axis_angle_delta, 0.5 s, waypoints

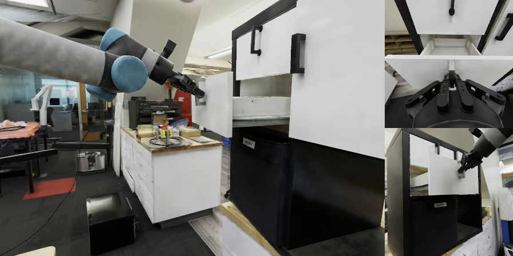R 583 134 500, 85 -22 -48, -22 -97 5, 12. Camera 239 -439 484, 49 86 -14, 87 -49 2

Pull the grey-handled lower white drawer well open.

position: -3.4 0.8 1.1; gripper: 5.2
